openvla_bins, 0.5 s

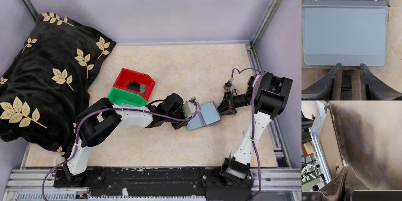R 308 58 1024, -87 22 45, 50 45 74, 0. L 161 97 1005, 76 11 64, 28 83 -48, 20. Camera 953, -4 -49 -87

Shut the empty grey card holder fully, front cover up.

128 128 128 128 128 128 0 129 132 136 129 128 129 60
